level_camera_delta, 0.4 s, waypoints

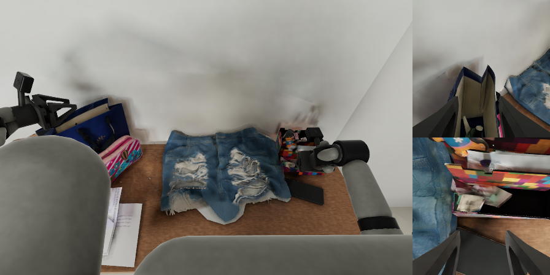R 350 584 447, 0 85 52, 100 0 1, 46. L -422 372 511, 58 26 77, 80 2 -60, 41. Base. Camera 687, 0 71 70, 100 0 0

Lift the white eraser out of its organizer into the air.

R492522526484511511501 L578484465495517502501 B500500500
